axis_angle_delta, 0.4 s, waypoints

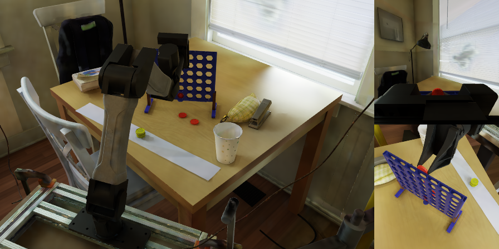R 604 61 247, 95 24 22, 24 -97 0, 28. Camera -405 -364 726, 75 30 -59, 37 -93 0

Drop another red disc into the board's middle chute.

position: 0.2 0.1 2.5; rotation: 0.06 -1.00 0.01 3.2; gripper: 1.2
